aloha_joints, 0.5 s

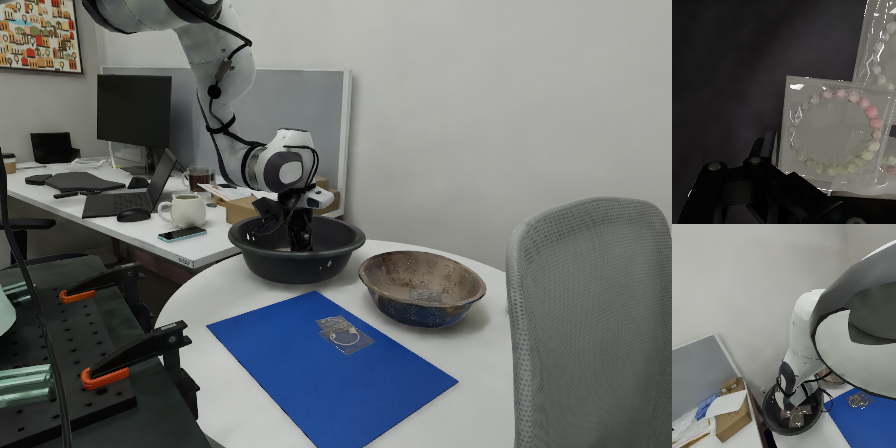R joints 28 66 -7 -85 11 156 33, 645 260 31, 9 3 -99, 30 95 6, 88. Camera 82 -538 447, 62 73 -30, 77 -63 5
[0.495, 1.150, -0.117, -1.490, 0.197, 2.728, 0.582, 0.99]

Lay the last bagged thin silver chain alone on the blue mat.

[0.508, 1.081, -0.127, -1.554, 0.200, 2.723, 0.592, 1.00]
